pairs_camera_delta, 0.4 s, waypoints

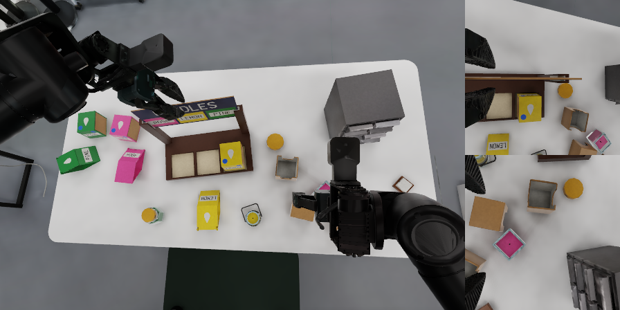R 219 95 665, 16 -1 99, 99 0 -16, 95. L -126 -118 681, 48 19 85, 8 96 -26, 27. Camera 861, -15 -24 -96

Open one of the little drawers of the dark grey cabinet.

R: position x=+0 y=+0 z=+0 rotation rx=+0.0 ry=+0.0 rz=-0.1 | L: position x=-3 y=-2 z=-7 rotation rx=+0.5 ry=+0.1 rz=-0.1 grip=+3
